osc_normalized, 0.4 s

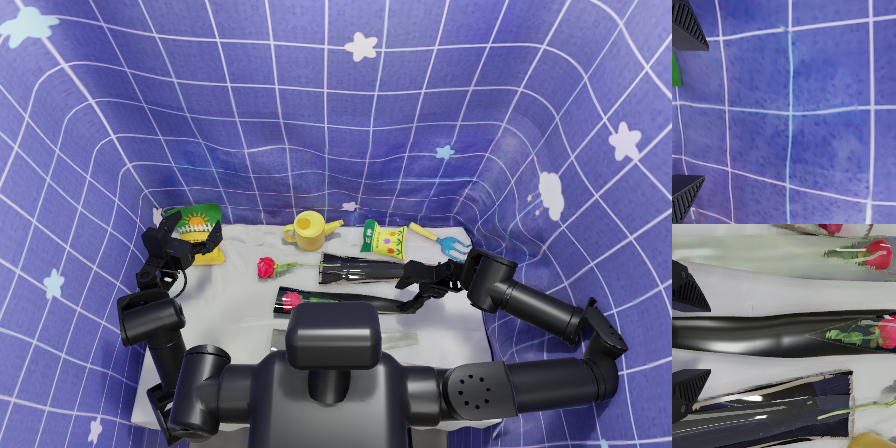R 315 -206 73, 2 47 -89, 100 -4 0, 55. L 484 351 263, 93 -24 -26, -25 -97 -1, 108. Camera -101 -5 1235, 50 -1 -87, 0 -100 1

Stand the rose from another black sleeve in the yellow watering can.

[-0.026, -0.074, 0.002, 0.045, -0.014, -0.015, -0.15, 0.000, 0.000, 0.000, 0.000, 0.000, 0.000, -1.00]
